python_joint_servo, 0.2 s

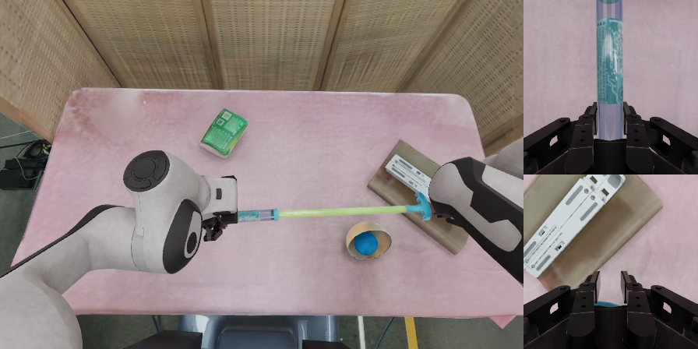R joints -36 1 13 -138 -1 139 16, 450 -442 159, 0 0 -100, -99 -12 0, 25. L joints -10 -11 -12 -155 -23 147 37, 388 87 149, 2 -20 -98, -99 -12 0, 25. Camera 240 -21 856, 35 2 -94, 7 -100 0
right.servo_j([-0.635, 0.019, 0.229, -2.409, -0.011, 2.422, 0.275])
right.gripper.move(0.025)
left.servo_j([-0.166, -0.187, -0.201, -2.698, -0.397, 2.568, 0.641])
left.gripper.move(0.025)

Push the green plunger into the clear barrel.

right.servo_j([-0.618, 0.003, 0.243, -2.437, -0.006, 2.437, 0.302])
left.gripper.move(0.000)
